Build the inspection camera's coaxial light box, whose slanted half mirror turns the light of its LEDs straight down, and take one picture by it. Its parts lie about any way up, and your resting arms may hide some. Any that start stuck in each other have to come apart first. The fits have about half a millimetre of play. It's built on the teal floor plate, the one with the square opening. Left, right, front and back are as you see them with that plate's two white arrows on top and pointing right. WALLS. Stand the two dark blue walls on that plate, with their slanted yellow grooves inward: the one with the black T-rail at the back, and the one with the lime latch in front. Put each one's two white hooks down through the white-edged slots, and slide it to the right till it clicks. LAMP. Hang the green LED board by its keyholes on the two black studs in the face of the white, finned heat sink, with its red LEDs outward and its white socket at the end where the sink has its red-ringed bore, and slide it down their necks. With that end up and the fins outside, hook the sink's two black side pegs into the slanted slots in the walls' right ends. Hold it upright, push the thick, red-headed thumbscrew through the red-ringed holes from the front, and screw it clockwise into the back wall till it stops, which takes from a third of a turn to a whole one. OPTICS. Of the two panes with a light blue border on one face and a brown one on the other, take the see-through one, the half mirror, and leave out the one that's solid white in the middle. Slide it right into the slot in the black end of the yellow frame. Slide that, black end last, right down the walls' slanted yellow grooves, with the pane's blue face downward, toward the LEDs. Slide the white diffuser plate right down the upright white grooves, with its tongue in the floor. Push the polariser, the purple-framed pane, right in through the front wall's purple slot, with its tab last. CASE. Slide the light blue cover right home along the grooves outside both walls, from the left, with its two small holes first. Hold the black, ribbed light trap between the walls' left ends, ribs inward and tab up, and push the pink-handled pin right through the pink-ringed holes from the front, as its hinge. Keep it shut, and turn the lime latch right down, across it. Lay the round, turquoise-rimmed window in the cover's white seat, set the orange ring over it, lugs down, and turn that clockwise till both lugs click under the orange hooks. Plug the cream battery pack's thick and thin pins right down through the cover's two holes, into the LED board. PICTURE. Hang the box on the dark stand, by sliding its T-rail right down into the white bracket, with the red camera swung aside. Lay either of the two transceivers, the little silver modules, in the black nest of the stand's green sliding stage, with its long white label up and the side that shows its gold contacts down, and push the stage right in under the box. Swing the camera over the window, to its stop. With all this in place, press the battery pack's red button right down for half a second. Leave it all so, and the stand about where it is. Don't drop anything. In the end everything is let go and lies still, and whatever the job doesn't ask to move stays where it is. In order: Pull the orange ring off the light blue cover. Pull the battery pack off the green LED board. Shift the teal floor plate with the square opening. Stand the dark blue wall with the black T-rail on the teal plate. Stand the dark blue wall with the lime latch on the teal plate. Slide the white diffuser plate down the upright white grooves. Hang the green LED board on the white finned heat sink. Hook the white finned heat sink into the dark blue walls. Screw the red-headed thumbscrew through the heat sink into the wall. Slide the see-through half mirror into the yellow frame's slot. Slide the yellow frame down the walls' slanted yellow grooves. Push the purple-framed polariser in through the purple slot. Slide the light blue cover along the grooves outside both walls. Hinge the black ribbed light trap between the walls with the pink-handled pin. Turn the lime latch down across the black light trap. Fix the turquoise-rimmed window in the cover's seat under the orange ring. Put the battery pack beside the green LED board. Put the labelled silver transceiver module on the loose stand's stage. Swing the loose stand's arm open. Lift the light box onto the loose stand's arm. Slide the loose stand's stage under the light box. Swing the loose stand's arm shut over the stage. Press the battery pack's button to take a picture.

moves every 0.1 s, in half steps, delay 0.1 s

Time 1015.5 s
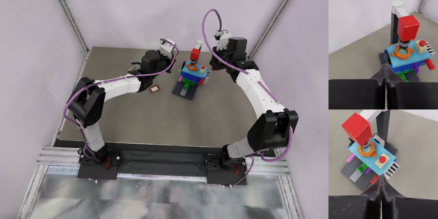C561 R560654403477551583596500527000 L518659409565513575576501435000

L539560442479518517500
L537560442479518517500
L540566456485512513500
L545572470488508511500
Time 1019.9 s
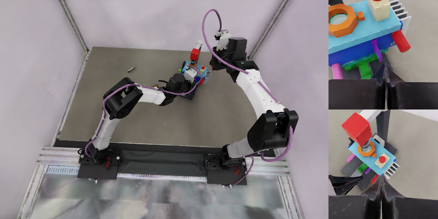C561 R560654403477551583596500527000 L545694402570525566569500427000

L500506508
L500516500498502504500
L500518498496504506500
L502518498496504506500
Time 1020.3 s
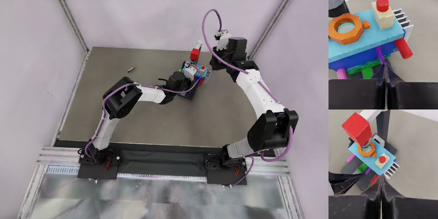C561 R560654403477551583596500527000 L545692403570524567569500428000

L500516498496504506500
L500514498
L500510498
L500506498
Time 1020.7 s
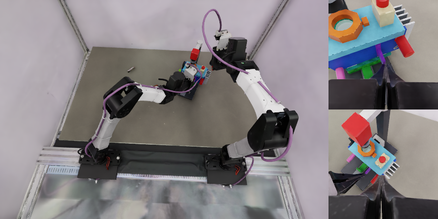C561 R560654403477551583596500527000 L545694403570527566569500427000

hold
hold
hold
hold
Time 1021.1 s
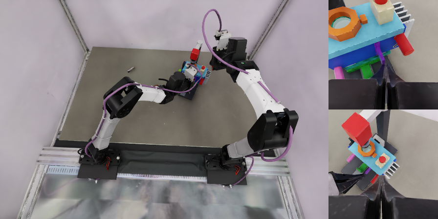C561 R560654403477551583596500527000 L545695403570527566568500427000

L500498504
L502498508
L504498510
L504498510
L504502508
L504504508
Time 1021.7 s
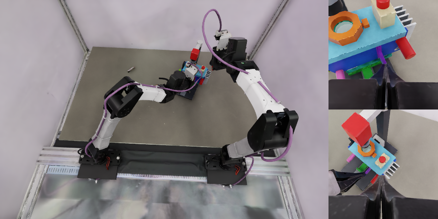C561 R560654403477551583596500527000 L546694404570527566568500427000

L504504510
L505502512
L505500512
L503496512
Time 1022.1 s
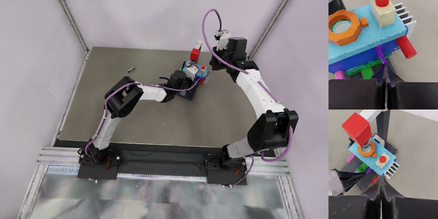C561 R560654403477551583596500527000 L546695404570529565568500426000

L502496510
L500494510504498496500
L500494510504496496500
L500494510504496496500
L502494510504498496500
L502494508504498496500
L502494508
L500494508
L500494508
L500494508
L500494508
L496492502
L490490494
L479484485
L469480475
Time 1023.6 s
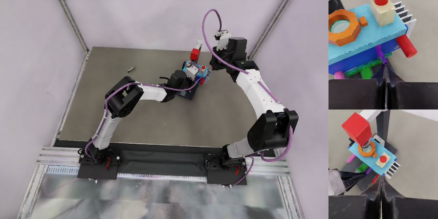C561 R560654403477551583596500527000 L546695404571528565567500426000

L448468468
L434440467504498496500
R499510512 L423402478508498492500
R495520526 L418378492511498487500
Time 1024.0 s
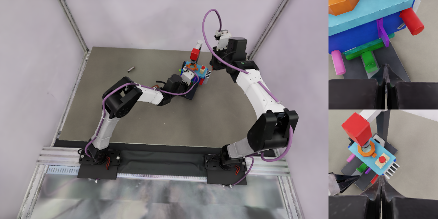C561 R560654403477551583596500527000 L537699400568534565569500427000

R495522530 L430390495509500488500
R494526538500498500500 L430410495508502492500
R494520542 L430432493504506496500
R492510542506496502500 L429446489500506498500
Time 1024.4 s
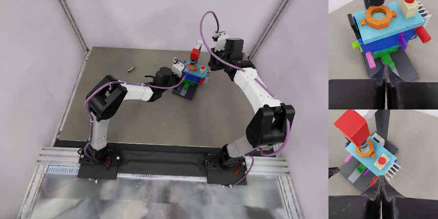C561 R560660407477554581596500527000 L527686404568526568571500429000

R490510545508496502500 L432448491500506500500
R490508543508496502500 L441450489498506500500
R490506541508494502500 L451460482498508502500
R490500535508494502500 L465476478496508502500
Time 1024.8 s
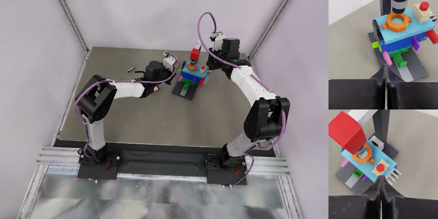C561 R559664412477554581596501528000 L517678408568524569571500430000

R489502529508494502500 L469484475494508504500
R491504524508496502500 L473488475494506504500
R491508522506496502500 L475486475496506504500
R493506516506496502500 L481482475498506502500
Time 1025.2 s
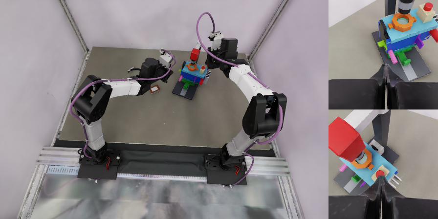C561 R558665415476553581596501528000 L514678409569526568570500429000

R493512514 L487482473
R493514512 L491486470
R493520512 L491488470
R492528510 L491488470
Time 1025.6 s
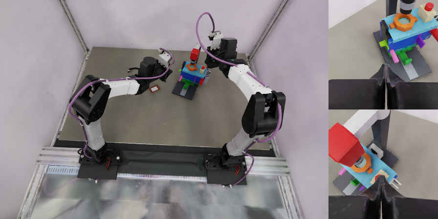C561 R558665417476551583596500528000 L513677409569526567569500428000

R492528506 L493486474
R492526502 L497486484
R494524498 L502496492
R496524498 L504508496
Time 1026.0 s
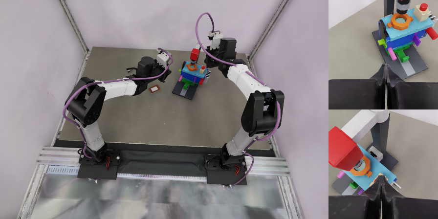C561 R558666418475550583596500528000 L512673406570525567569500427000

R496524498 L504514496
R498516498 L502512498
R498506500 L502508500
L502506502
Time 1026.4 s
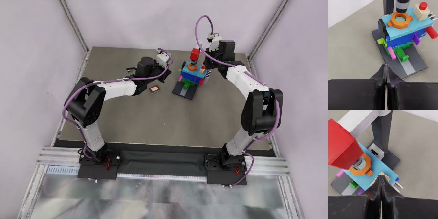C561 R557669417474552582596501529000 L512674406570526566569500427000

R500496500 L502504502
L502504502
L500504502
L500504502
L500504502
L502504502
L502504502
L502504502
L500504502
L500504502
hold
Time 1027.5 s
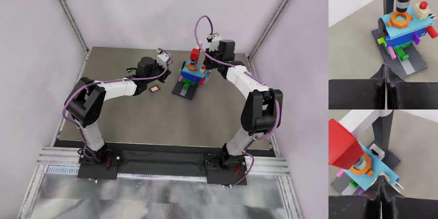C561 R557669418474551582595501530000 L512675406570526566569500427000

hold
hold
hold
hold
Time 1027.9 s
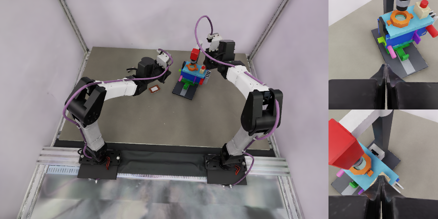C561 R557669418474551582595501530000 L512675406570527566569500427000

R500502498 L500496502
R500506496
R500510494
R500510494
R500504498
R500500500
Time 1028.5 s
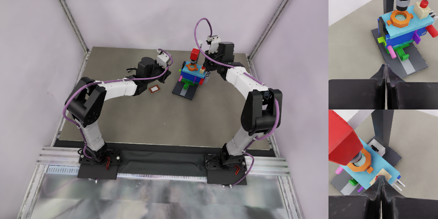C561 R557672416474553580595501530000 L512675406570527566569500427000

R500498502
R500500502
R502502502
R502508500
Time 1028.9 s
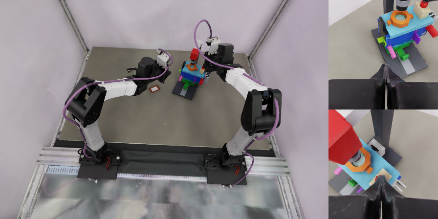C561 R557673417474551582595501530000 L512675406570527566569500427000

R502512498
R502516496
R502518496
R502522496
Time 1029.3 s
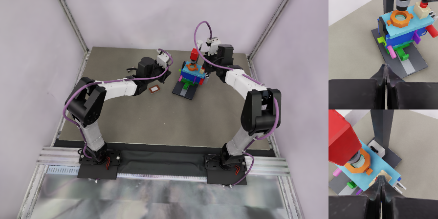C561 R557674417474550583595500530000 L512675406570527566569500427000

R502520494
R502520494
R502518492494502498500
R502520492494500498500
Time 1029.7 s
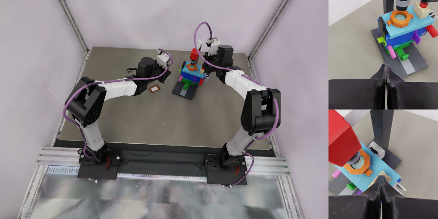C561 R557674418474548584595500530000 L512675406570527566569500427000

R502520492492502498500
R504520492492502498500
R502520492492502498500
R504520492492502498500
R502520492492500498500
R502518492492500498500
R502518492492500498500
R502516492494500500500
R502514494
R502514494
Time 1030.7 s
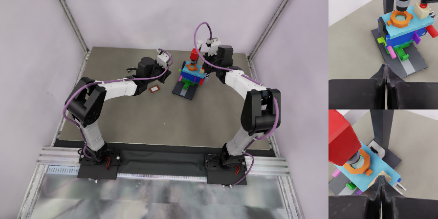C561 R557674417474549583595500530000 L512675406570526566569500427000

R500514494
R500514494
R500514494
R500514494
R500514494
R500512494
R500512494
R500512494
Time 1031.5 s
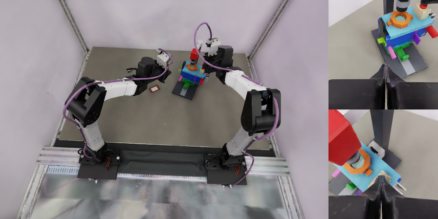C561 R557674417474548583595500530000 L512675406570526566569500427000

R500512494
R502510496
R500510496
R500510496
R500510496
R502510496
R502510496
R502510496
R500510496
R500510496
R500510496
R502506498
R502504498
R500500498
R500498498
R500494500
R502492500
R500482498
R502472498
R502464496
R502454496
R504442492
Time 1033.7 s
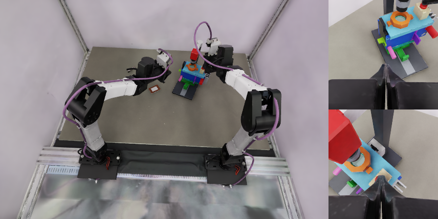C561 R557674416474552581595501530000 L512675406570526566569500427000

R505432488
R507422484506500500500
R505410486510500502500
R508386492520500501500
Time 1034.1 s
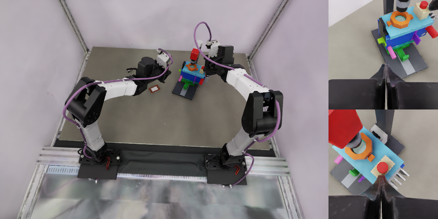C561 R558677410475562574595503530000 L512675406570526566569500427000

R510366496530500503500
R509354512538500504500
R505356528544500504500
R507362526542500504500
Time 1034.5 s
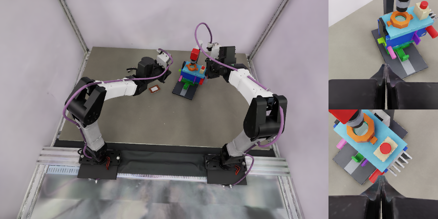C561 R559674403475565572596504529000 L512675406570526566569500427000

R509364518540500504500
R512354507540500504500
R509354514542498504500
R509352512544498504500
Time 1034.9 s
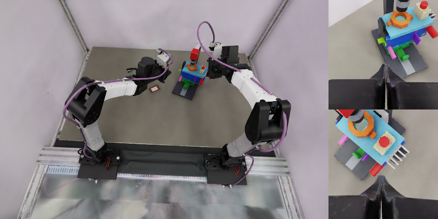C561 R561671400476566572596504528000 L512675406570526566569500427000

R503368522542496504500
R501380528540498504500
R500384534540498504500
R498388538540498504500
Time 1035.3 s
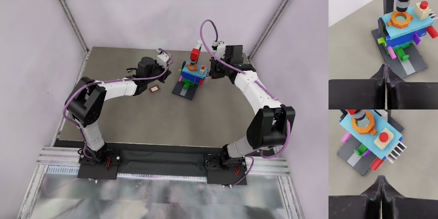C561 R562669398476566572596504528000 L512675406570526566569500427000

R498386540542498504500
R498384542542498504500
R498388540540498504500
R498402538536498502500
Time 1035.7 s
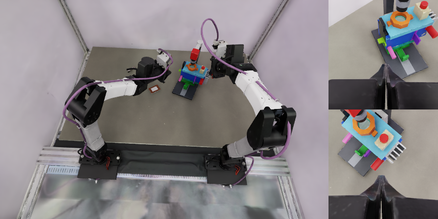C561 R562663399475561575596503529000 L512675406570526566569500427000

R498436532528498503500
R497472522516498501500
R499498516506500500500
R500506510
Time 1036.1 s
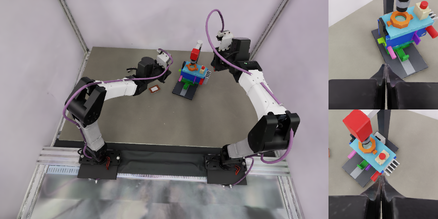C561 R561653402474551582595501530000 L512675406570526566569500427000

R500512506
R500514504
R500516502
R500516502
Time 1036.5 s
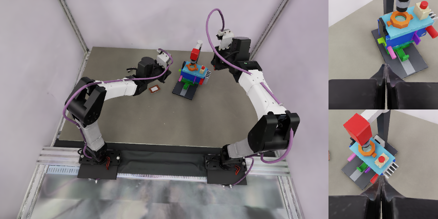C561 R561653403474550582595500530000 L512675406570526566569500427000

R500512500
R500506498
R500504498
R500504496
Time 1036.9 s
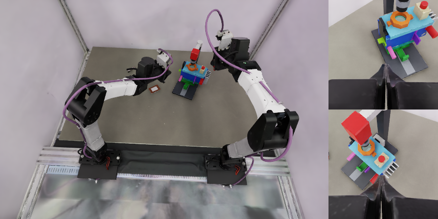C561 R561654403474551582595501530000 L512675406570526566569500427000

R502504498
R502502498
R500502498
R500502496
R500502496
R502502498
R500502498
R500502496
R500502496500500500540 L500500500500500500540
R500502498500500500540 L500500500500500500540
R500502498500500500540 L500500500498500500540
R500502498500500500533 L500500500500500500533
R500502498500500500529 L500500500498500500529
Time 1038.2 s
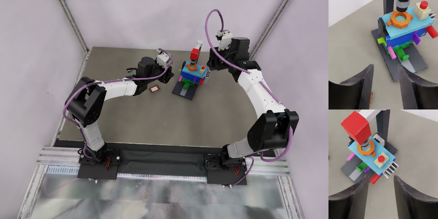C561 R561654403474551582595501530052 L512675406570526566569500427052

R500504498500500500518 L502500498500500500517
hold
hold
R500494500
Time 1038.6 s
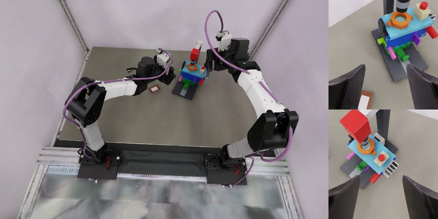C561 R561655403474552581595501530070 L512675406570526566569500427070

R500492500
R500492500
R500492500
R500492500
R500494500
R500494500
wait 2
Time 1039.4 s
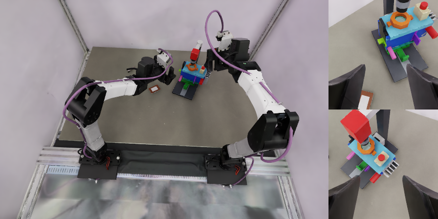C561 R561655402474551582595501530070 L512675406570526566569500427070

hold
hold
hold
hold
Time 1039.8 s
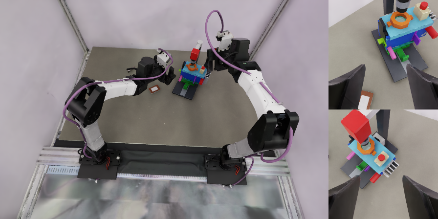C561 R561655402474551582595501530070 L512675406570526566569500427070

hold
hold
hold
hold
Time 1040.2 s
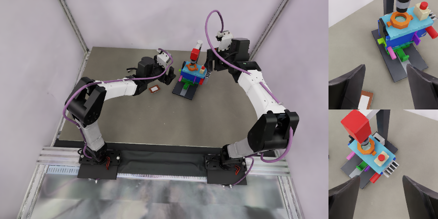C561 R561655402474551582595501530070 L512675406570526566569500427070

hold
hold
hold
hold
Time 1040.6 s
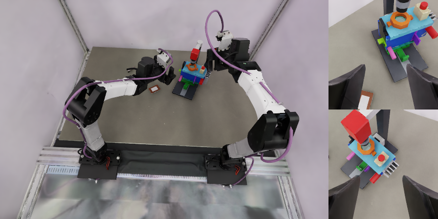C561 R561654402474551582595501530070 L512675406570526566569500427070

done
